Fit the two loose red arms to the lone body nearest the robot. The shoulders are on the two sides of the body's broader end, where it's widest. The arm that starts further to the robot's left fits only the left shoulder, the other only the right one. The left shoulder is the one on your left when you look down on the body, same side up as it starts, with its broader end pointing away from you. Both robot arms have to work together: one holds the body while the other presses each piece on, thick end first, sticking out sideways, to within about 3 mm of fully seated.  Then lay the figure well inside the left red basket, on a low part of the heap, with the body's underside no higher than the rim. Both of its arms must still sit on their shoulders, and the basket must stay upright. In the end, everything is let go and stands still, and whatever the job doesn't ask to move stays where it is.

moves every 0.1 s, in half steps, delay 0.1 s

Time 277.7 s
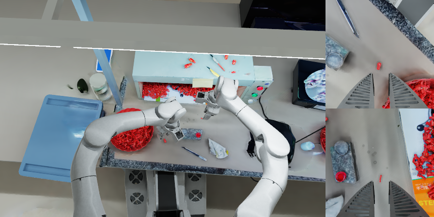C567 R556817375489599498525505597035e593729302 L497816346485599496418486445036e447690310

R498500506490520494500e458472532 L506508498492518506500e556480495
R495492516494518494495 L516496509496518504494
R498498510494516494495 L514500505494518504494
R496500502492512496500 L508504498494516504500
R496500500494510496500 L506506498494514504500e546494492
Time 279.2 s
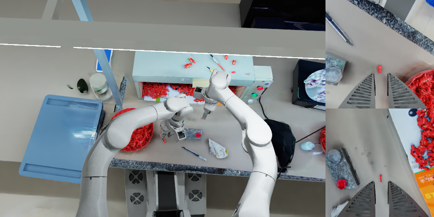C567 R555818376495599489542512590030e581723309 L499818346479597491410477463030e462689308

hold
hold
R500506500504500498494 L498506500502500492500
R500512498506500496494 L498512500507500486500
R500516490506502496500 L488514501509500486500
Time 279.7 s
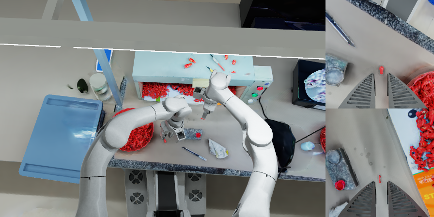C567 R555819377496600492542509590025e583723308 L500819346483598492409481463030e460688308

R500516490506502496495e524492493 L488512501507500486495e466466498
R502516490506500496495e522488495 L488510501507500486495e472468497
R504504502508500496500 L496502504507500488500
R504506496506502496500 L494504502504500490500
R502508494 L492506504504500492500
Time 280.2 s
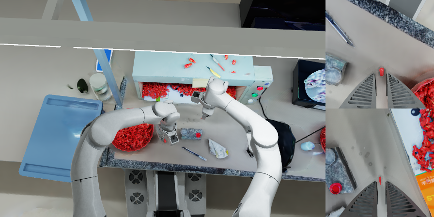C567 R555822376499600498542502591019e587722307 L499822345495600497407495462025e451682309

R502512492 L494506502
R500512494502500500500e506494498 L496508502502500496500
R500512494e508492498 L496510502
R502502502 L494508502
R500504502502500498495 L496510500
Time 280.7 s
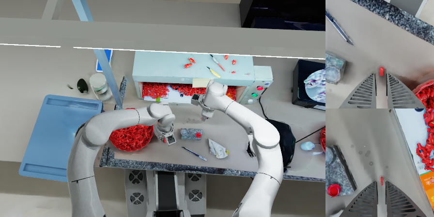C567 R555824375499600500542501591019e589723306 L499824346499600499407499462025e447682309

R500506500500500498495 L498510500
R500510496 L498512500
R502512496 L498512500
R500512496 L498512500
R500512496 L498512502
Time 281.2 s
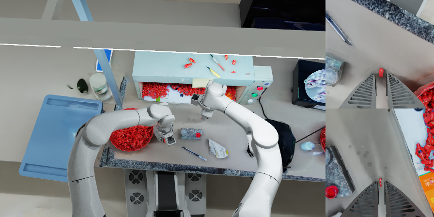C567 R555826375500600500542500591014e588723306 L498826346500600499407499462025e447683309

R502508498 L498508502
R500506498 L498504500
hold
hold
hold
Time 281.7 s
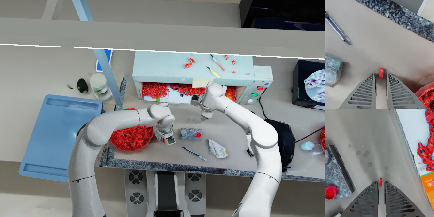C567 R555827375500600500542500591014e588724306 L498826346499600499407499462025e447684309

hold
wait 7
R500504498500500500495 L500502500502500498490
R500504498500500500495 L500502500502500498490
R500504496 L496502500500500500491
R502500498 L496500500500500502495
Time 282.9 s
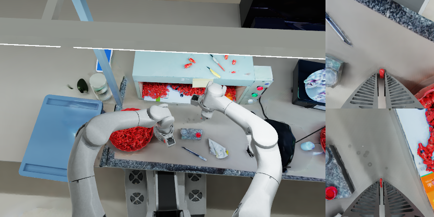C567 R555827375500600500542500591008e588724306 L499827346500600500407500462014e447684309

hold
hold
hold
hold
R502500498500500500492 L496500500498500500490
R502500498500500500492 L496500500498500500490
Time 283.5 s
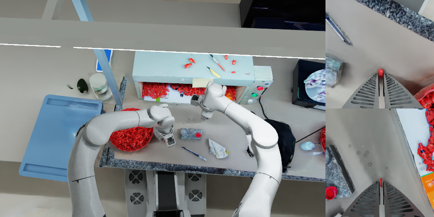C567 R555827375500600500542500591006e588724306 L499827346500600500407500463009e447684309

L498500500500498500493
L498500500500498500493
L498500500500500500493
R500494500 L500496500
R500490500 L500494500
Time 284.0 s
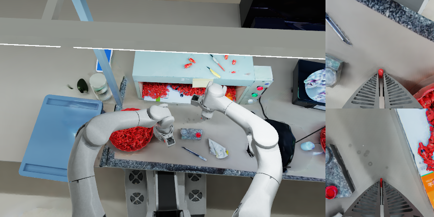C567 R555827375500600500542500591003e588723306 L498827346500600500407500462008e447684309

R500480500 L500488500
R500472498500502502497 L502482498
R494474492500504504497 L502480498
R489478485500508504497 L504478500500498498493
R487484481498508504497 L506482500500492494493
